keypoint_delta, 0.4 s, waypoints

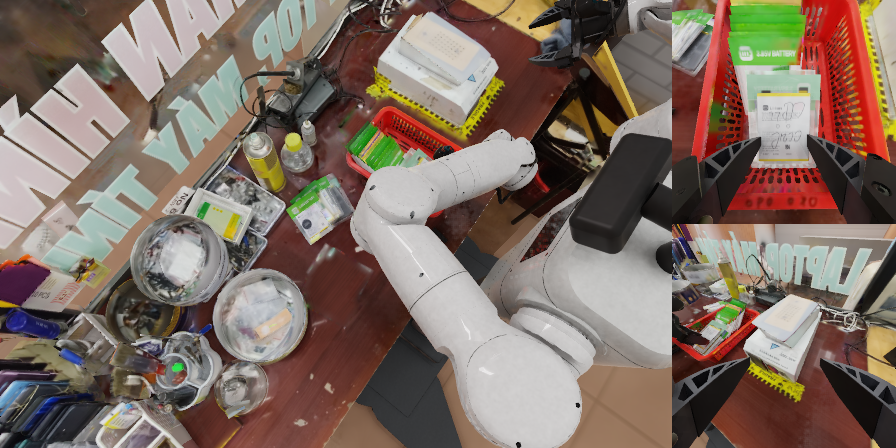R 447 840 671, -80 59 11, 14 0 99, 89. L 236 995 398, -30 93 22, 58 0 81, 66. Camera 1052, -1 96 28, 100 1 0

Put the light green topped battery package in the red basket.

L501511500491499487508499512
